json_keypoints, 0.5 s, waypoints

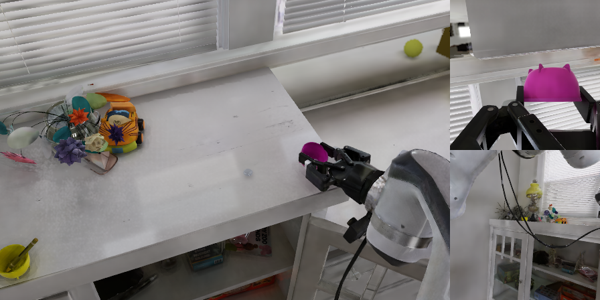R 780 -374 47, 94 26 -21, -24 97 11, 58. Camera 229 51 751, 64 -26 -72, -38 -93 0
{"arm": {"points": [666.9, -404.8, 71.5, 789.5, -411.9, 42.5, 770.8, -336.2, 50.9]}}

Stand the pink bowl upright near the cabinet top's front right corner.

{"arm": {"points": [691.3, -388.7, 92.9, 798.8, -383.2, 36.4, 790.2, -344.9, 37.3]}}
